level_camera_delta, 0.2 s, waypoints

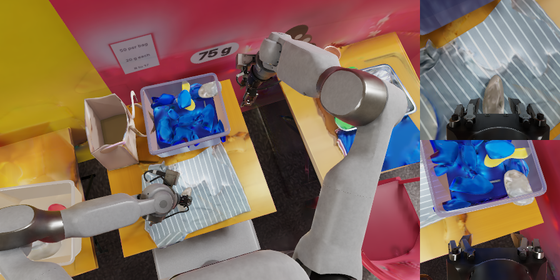R 115 1020 491, -23 97 0, 0 0 100, 69. L -101 1176 152, 17 97 16, 95 -12 -29, 51. Camera 1256, 0 95 31, 100 0 0

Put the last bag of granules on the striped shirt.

R441507531507485499501 L496453497501500500501
